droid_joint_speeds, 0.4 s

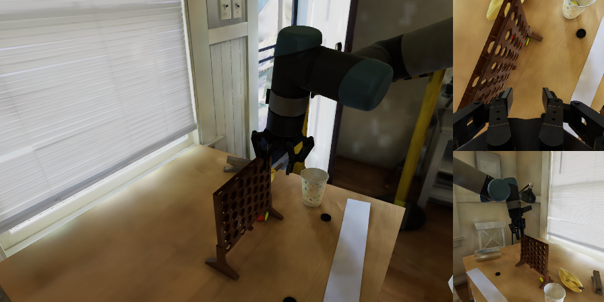R joints -198 -81 104 -123 -94 54, 577 -61 282, 14 -12 -98, -95 -31 -10, 40. Camera 402 486 633, 43 -77 -47, -88 -46 -6

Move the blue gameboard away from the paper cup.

[-0.01, 0.51, -0.78, 0.59, 0.13, 0.84, 0.53]
